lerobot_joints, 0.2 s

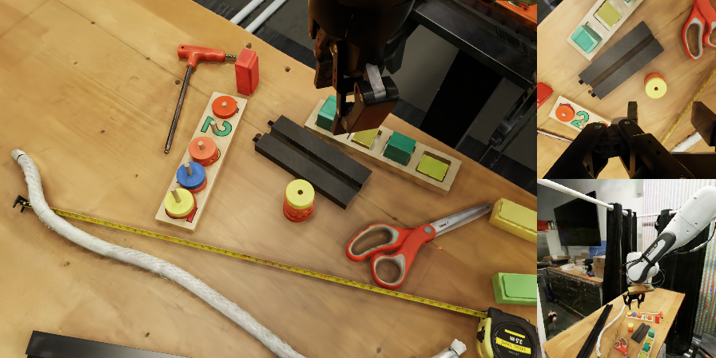R joints -5 11 9 -129 -3 141 34, 540 32 201, 1 -1 -100, 48 88 0, 49. Camera 766 185 555, -31 -34 -89, -74 68 0
{"j1.pos": -5.0, "j2.pos": 11.0, "j3.pos": 8.6, "j4.pos": -129.4, "j5.pos": -3.3, "j6.pos": 141.2, "j7.pos": 34.3, "grip.pos": 60}

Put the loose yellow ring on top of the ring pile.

{"j1.pos": -5.7, "j2.pos": 10.2, "j3.pos": 9.1, "j4.pos": -130.0, "j5.pos": -2.7, "j6.pos": 140.6, "j7.pos": 32.1, "grip.pos": 60}
